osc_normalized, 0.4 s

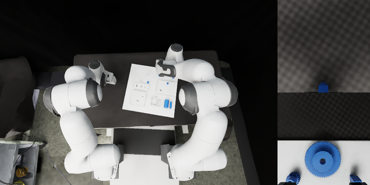R 601 -189 83, -1 0 -100, -17 -98 0, 52. L 526 301 23, 0 0 -100, -18 -98 0, 9. Camera 48 29 1173, 32 0 -95, 0 -100 0

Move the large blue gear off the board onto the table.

[0.015, -0.004, -0.115, 0.000, 0.000, 0.000, -0.34, 0.000, 0.000, 0.000, 0.000, 0.000, 0.000, 1.00]
